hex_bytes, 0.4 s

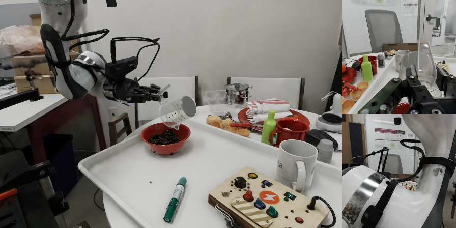R -40 219 654, 83 0 -55, -55 1 -83, 27. Camera 405, -2 39 92, 100 5 0

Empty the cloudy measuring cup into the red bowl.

7FD7FB7FD7FE80880AFF0
